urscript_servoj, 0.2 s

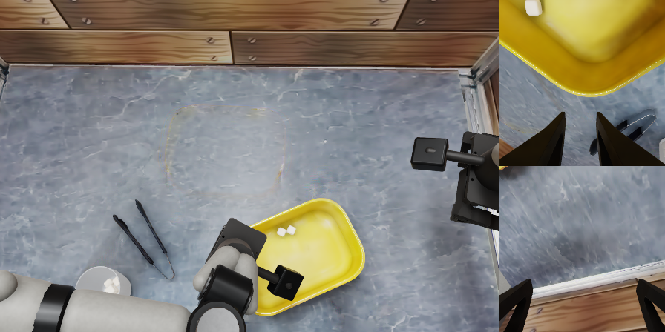R joints -74 66 -78 -97 11 35 -63, 423 -333 207, -1 0 -100, 96 -27 -1, 89. L joints -61 30 -96 -124 -30 72 -58, 335 28 120, 28 11 -95, -88 43 -21, 26. Camera 254 -24 777, 33 4 -94, 4 -100 -3
servoj([-1.2885, 1.1590, -1.3581, -1.6948, 0.1978, 0.6048, -1.1051]) # right
rq_move(2) # right
servoj([-1.0662, 0.5287, -1.6832, -2.1643, -0.5282, 1.2514, -1.0086]) # left
rq_move(181) # left

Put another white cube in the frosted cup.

servoj([-1.0368, 0.4211, -1.6617, -2.0935, -0.5177, 1.3035, -1.0354]) # left
rq_move(176) # left
